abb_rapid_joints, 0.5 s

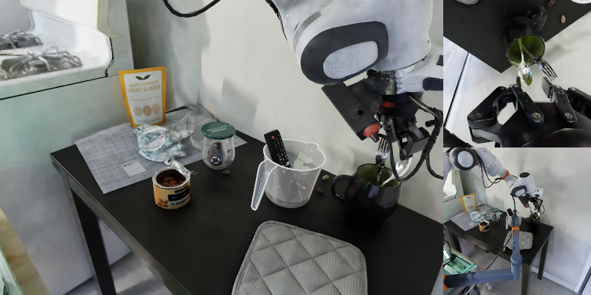R joints -17 32 -9 -102 24 162 -6, 698 -340 183, 46 -16 -88, 59 79 17, 45. Camera 94 -445 474, 61 59 -52, 71 -71 3
MoveAbsJ [-17.2,32.4,-9.1,-101.8,24.4,162.3,-6.0], vmax, fine, tool0;
g_MoveTo 45.0;

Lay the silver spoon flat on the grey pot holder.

MoveAbsJ [-17.6,39.5,-8.9,-95.9,25.5,163.6,-5.0], vmax, fine, tool0;
g_MoveTo 44.8;
